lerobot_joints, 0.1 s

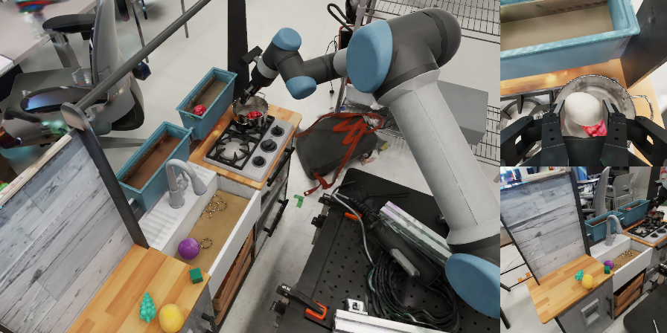R joints -216 -27 68 -153 -74 -26, 808 -343 142, 45 1 -89, -10 -99 -6, 43. Camera 327 539 975, 30 -56 -77, -88 -47 0
{"j1.pos": -216.3, "j2.pos": -27.5, "j3.pos": 68.4, "j4.pos": -153.1, "j5.pos": -74.0, "j6.pos": -26.3, "grip.pos": 50}

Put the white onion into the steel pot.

{"j1.pos": -217.2, "j2.pos": -26.4, "j3.pos": 67.4, "j4.pos": -153.2, "j5.pos": -73.7, "j6.pos": -27.0, "grip.pos": 3}
